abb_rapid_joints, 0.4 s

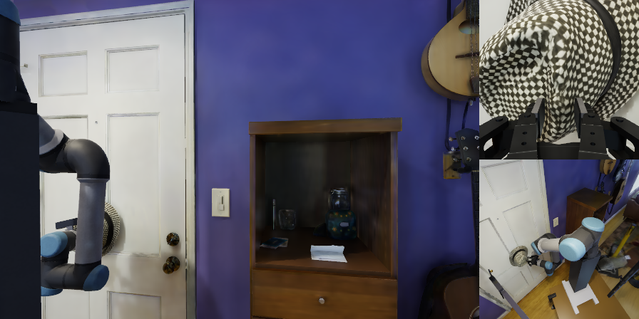R joints -155 39 57 -262 -73 -16, 403 416 -435, 72 66 -23, 70 -69 20, 28. Camera -145 -714 -93, 84 54 -1, 54 -84 0
MoveAbsJ [-154.9,38.9,57.3,-262.4,-73.0,-15.8], vmax, fine, tool0;
g_MoveTo 28.0;

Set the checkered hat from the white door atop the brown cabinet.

MoveAbsJ [-154.9,38.8,57.5,-262.5,-73.0,-15.8], vmax, fine, tool0;
g_MoveTo 22.2;
